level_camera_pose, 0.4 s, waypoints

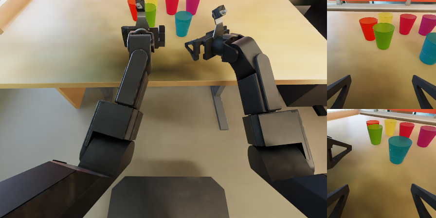R 126 329 482, -53 34 77, 82 0 57, 99. L -69 333 532, -3 35 93, 100 0 3, 99. Base. Camera 414, 0 86 51, 100 0 0
R532582370447534577582500557099 L483583383497535593600500503099 B500500500

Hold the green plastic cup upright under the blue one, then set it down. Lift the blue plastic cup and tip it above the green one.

R532582370448535578583498556099 L483583383497536593600499503099 B520500500
